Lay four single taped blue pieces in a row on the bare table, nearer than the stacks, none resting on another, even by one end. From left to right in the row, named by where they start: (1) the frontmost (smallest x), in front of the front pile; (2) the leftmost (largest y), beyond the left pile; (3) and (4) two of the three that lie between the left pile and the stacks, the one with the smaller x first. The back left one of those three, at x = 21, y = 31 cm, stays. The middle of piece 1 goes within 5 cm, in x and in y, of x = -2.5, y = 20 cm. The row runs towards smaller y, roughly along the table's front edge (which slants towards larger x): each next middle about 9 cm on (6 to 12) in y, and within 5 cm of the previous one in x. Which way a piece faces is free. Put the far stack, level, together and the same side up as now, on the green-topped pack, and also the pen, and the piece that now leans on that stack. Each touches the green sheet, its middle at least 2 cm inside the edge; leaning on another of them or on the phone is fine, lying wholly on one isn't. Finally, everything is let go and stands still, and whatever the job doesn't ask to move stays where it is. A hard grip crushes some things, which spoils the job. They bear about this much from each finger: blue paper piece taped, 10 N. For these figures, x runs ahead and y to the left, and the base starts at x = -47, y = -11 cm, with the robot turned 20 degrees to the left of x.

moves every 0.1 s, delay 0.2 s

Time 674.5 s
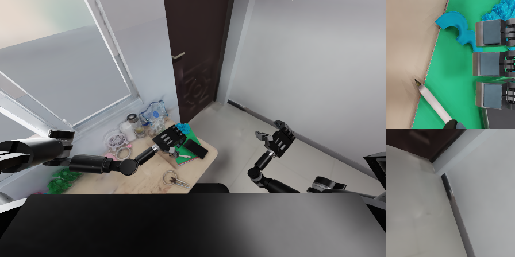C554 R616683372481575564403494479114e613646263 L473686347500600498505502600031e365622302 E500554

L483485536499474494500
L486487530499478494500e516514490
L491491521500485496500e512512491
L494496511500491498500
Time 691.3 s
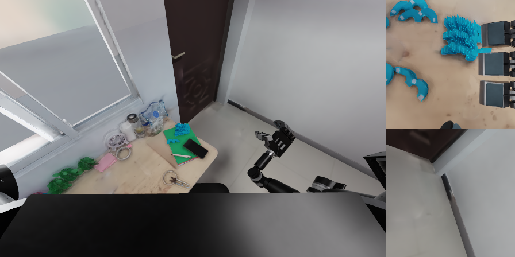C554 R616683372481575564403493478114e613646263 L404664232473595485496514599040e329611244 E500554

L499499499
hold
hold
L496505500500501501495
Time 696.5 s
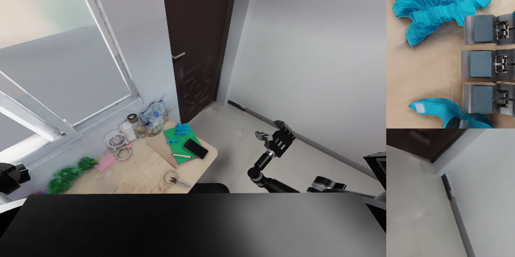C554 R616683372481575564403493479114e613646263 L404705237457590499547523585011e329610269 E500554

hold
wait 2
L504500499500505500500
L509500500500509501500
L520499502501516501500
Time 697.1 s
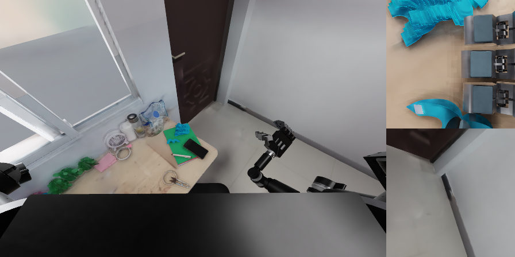C554 R616683372481575564403493479114e613646263 L405705237457590500548523585011e330610270 E500554

L529499503501522500500
L532500507500518499500
L533500509499513498500
L532500510499505497500
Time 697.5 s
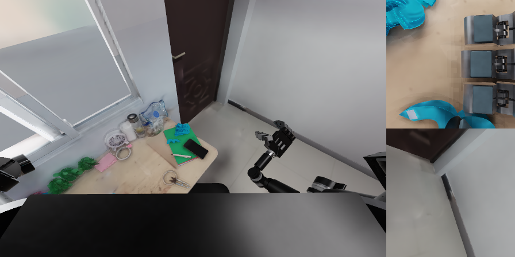C554 R616683372481575564403493479114e613646263 L414705238458590511568523570011e331609276 E500554

L532500512498499496500
L532501514498494496500
L532501515499490497500
L531500515499485498500
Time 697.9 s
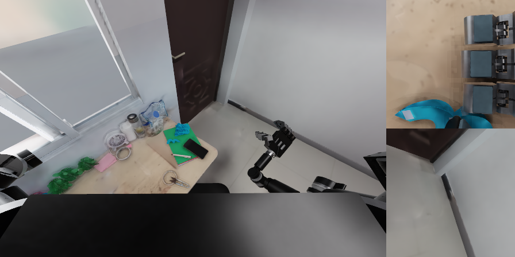C554 R616683372481575564403493479114e613646263 L428705242463592511572521566011e335613278 E500554

L530500515499481499500
L522500511499485499500
L514500506499489499500
L506500503500494500500
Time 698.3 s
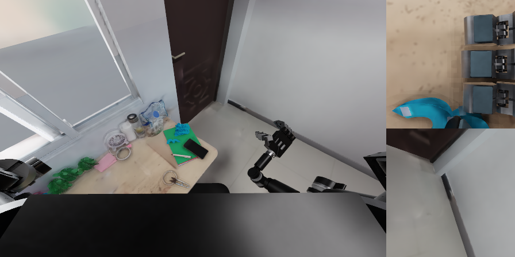C554 R616683372481575564403493479114e613646263 L441705250464593503557519580011e340621273 E500554

hold
hold
hold
hold
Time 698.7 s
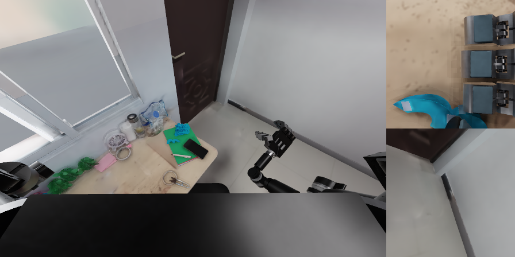C554 R616683372481575564403493479114e613646263 L444705251465594500550519584011e341623271 E500554

L495493498500500500518
L489486496500500500518
L490483497500500500512
L492481498500500500508
L495482499
L498485500
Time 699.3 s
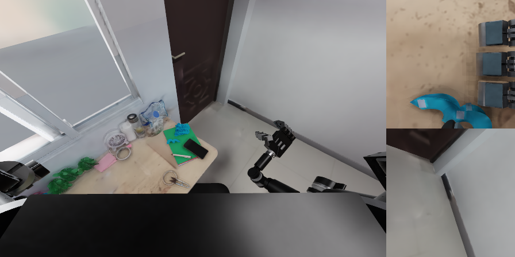C554 R616683372481575564403493479114e613646263 L440699250465593500550519584036e339620271 E500554

L492479501500496500510
L484473503500492500510
L466483506501483500500
L451494509501475500500
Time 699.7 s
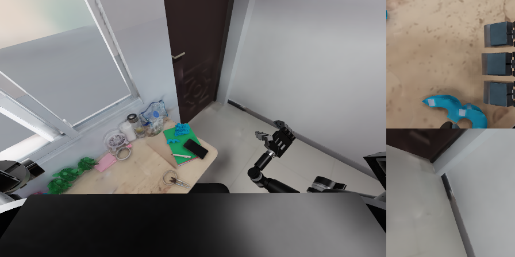C554 R616683372481575564403493479114e613646263 L437690250465594498547519586046e335617271 E500554

L441497511502471500500
L436498511502468500500
L434498511502468500500
L434497511502468500500
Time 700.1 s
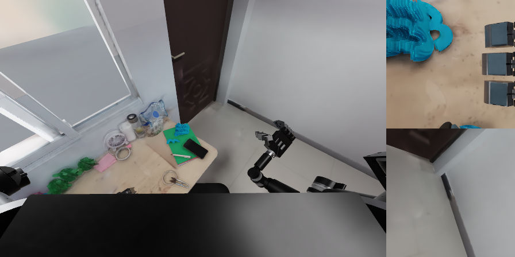C554 R616683372481575564403493479114e613646263 L412686255469594485504517598046e329612263 E500554

L435498511502468500500
L435498511502468500500
L444498510502472501500
L452499508501476501500
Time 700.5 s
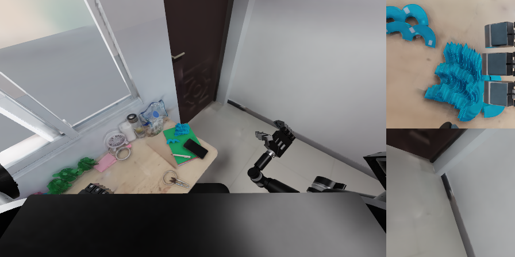C554 R616683372481575564403493478114e613646263 L388685260479595476463515591046e327610256 E500554

L468500506501484500500
L480500503501491500500
L491500501500496500500
L497500500
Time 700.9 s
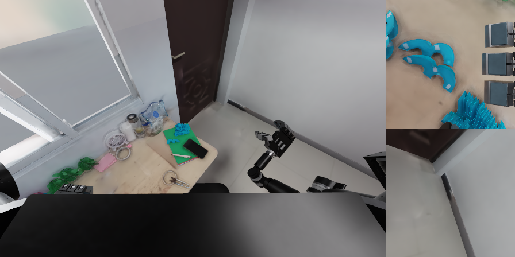C554 R616683372481575564403493478114e613646263 L370685263488595472436514575046e327609254 E500554

hold
hold
L493503499497503503491
L487506498494507507491
L476513496489513512500
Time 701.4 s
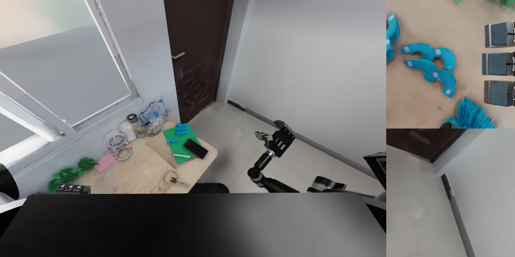C554 R616683372481575564403493478114e613646263 L367685262486595471436514576036e326607256 E500554

L467518494486517516500
L476518497491511511500
L491517500496504504500
L498509499
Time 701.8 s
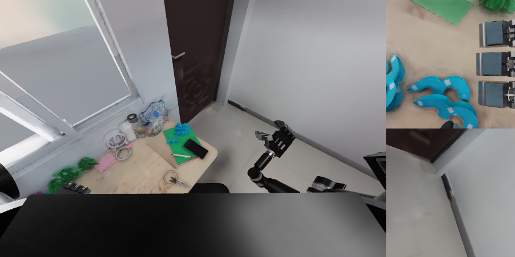C554 R616683372481575564403493479114e613646263 L357692261463584461449516584037e323602264 E500554

hold
hold
hold
L500504501
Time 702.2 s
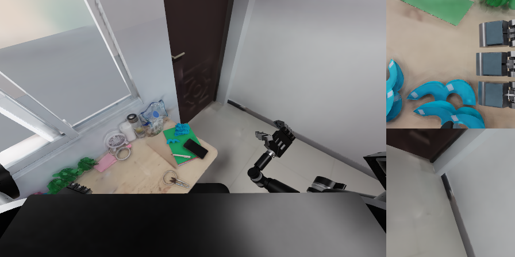C554 R616683372481575564403493479114e613646263 L356694260461583460450517585037e323601265 E500554

L500509500
L500512500
L500514500
L500511500
L500508500
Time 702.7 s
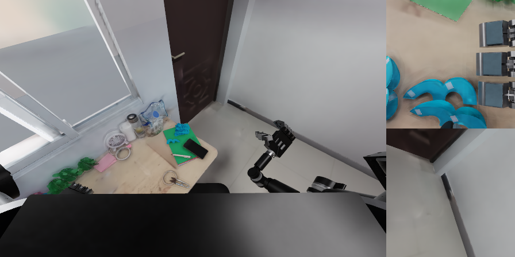C554 R616683372481575564403493479114e613646263 L356699260461583461449517585037e324603264 E500554

L500508504500500500489
L501509507500500500489
L501508507500500500492
L501506507500500500490
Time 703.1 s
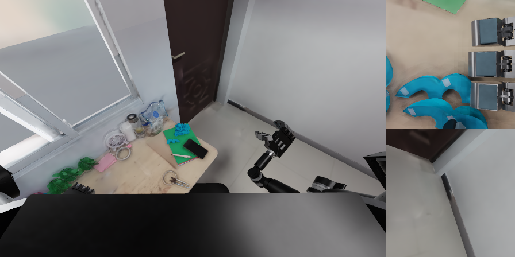C554 R616683372481575564403493479114e613646263 L356702262461583460449517585024e324604263 E500554

L505503499500502500500
L509501491500504500500
L513500484500507499500
L516500480500509499500
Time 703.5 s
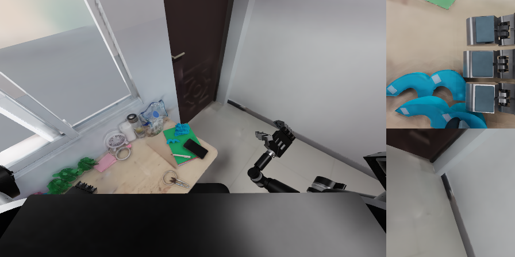C554 R616683372481575564403493479114e613646263 L358704262460584462452516586014e325606263 E500554

L517501478500510500500
L517501478500510500500
L516500477500511499500
L515500476500512499500
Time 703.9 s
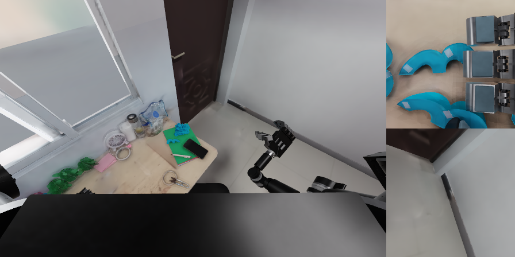C554 R616683372481575564403493479114e613646263 L364704255456584468463516592014e327608259 E500554

L512500481500510500500
L510500485500507500500
L505500492500504500500
L502500498
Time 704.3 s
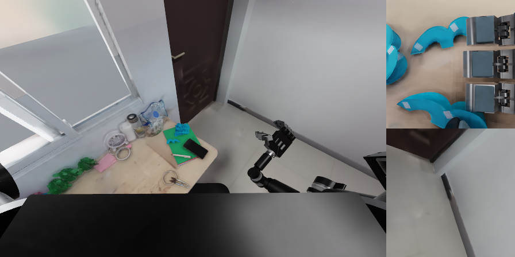C554 R616683372481575564403493479114e613646263 L371704245452584475479516596014e328610254 E500554

hold
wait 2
L499497496500500500514
L498494491500500500514
L486494492498494499508
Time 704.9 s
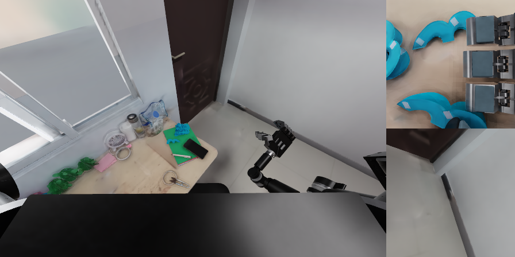C554 R616683372481575564403493479114e613646263 L371704244451584476480516597020e328611254 E500554

L475495493496489499505
L484501500497494500489
L498507506499499500489
L502507506500500500494
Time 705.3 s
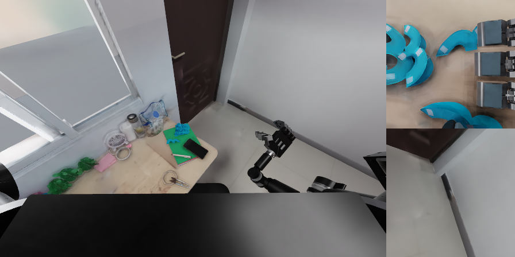C554 R616683372481575564403493478114e613646263 L364702241454583468472520594021e327609253 E500554

L501504506500500500493
L503502501500505501500
L506501496501509502500
L514500490501519503500
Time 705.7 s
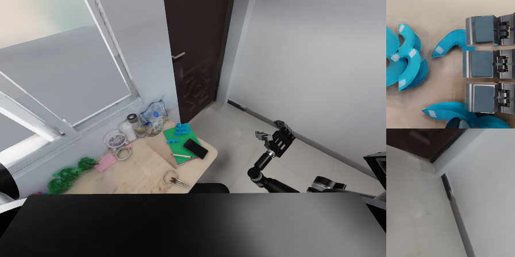C554 R616683372481575564403493479114e613646263 L365704243453583470474520594014e327609255 E500554

L520499486501527504500
L524500486500528503500
L525500487500528502500
L526500488500526501500
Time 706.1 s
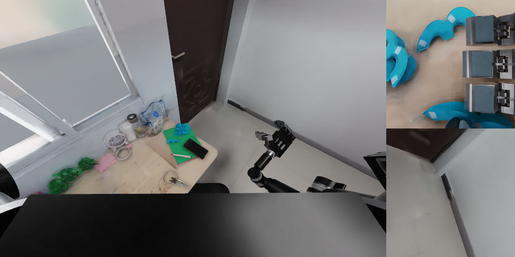C554 R616683372481575564403493479114e613646263 L373704238441580490508518598014e327609257 E500554

L527500489500523501500
L527500491500520500500
L527500492500519499500
L528500493499518499500
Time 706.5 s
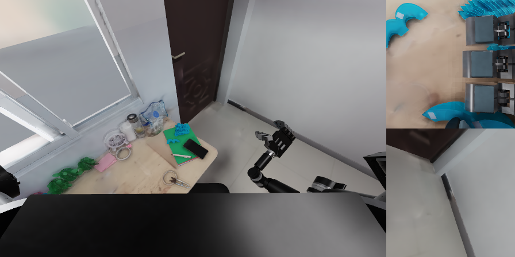C554 R616683372481575564403493479114e613646263 L383704234439579510539518590014e327609261 E500554

L528500493499518499500
L528501498499518499500e499496512
L528501501497517498500e499493515
L521500504497513498500
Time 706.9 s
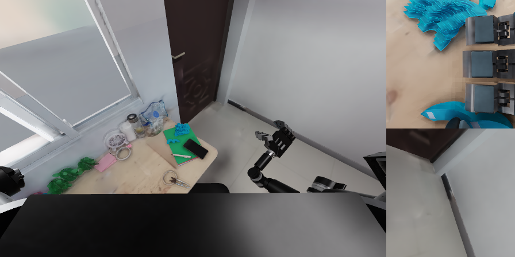C554 R616683372481575564403493479114e613646263 L395704231446580525563519576014e328609266 E500554

L515500507498509498500
L507501505499504499500
L502501502
hold
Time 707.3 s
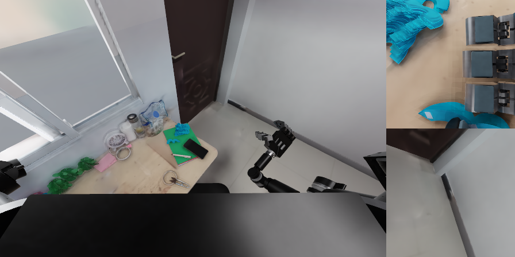C554 R616683372481575564403493479114e613646263 L403704232453582532575519563014e327607271 E500554

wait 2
L500500505500495500500
L502500510501490501500
L504500519502480502500
L505500526501472502500
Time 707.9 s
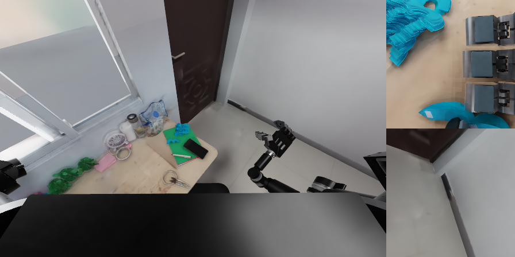C554 R616683372481575564403493479114e613646263 L404704235450582529571519568014e328608270 E500554

L506500529501473502500
L508500530501475501500
L511500530501478501500
L512500531501482501500
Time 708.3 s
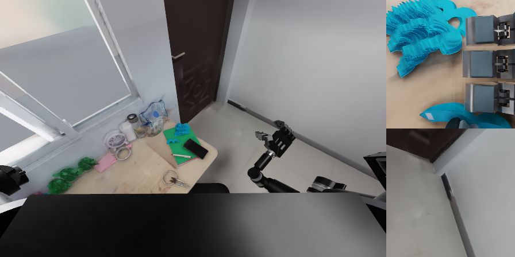C554 R616683372481575564403493479114e613646263 L406704248441580508538519591014e330613265 E500554

L515500529499485499500
L517500528499488498500
L521501526499491497500
L524501524499493495500
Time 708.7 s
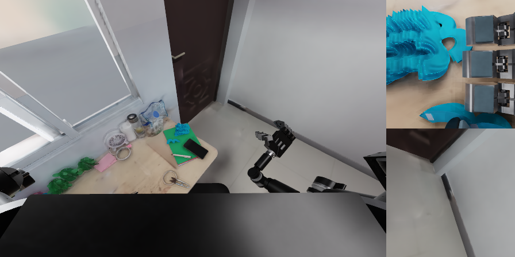C554 R616683372481575564403493479114e613646263 L412704260441580494516519597014e334617263 E500554

L528501519499496493500
L530501515499498492500
L531501513499500492500
L532501512499501492500
